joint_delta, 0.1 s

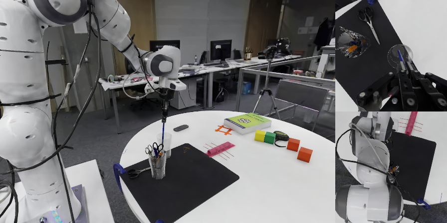R joints 0 9 18 -123 2 124 43, 494 170 206, -15 3 -99, 44 90 -4, 7. Camera 132 -586 579, 42 83 -37, 89 -46 -3

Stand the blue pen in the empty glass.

R508517499499478519526493
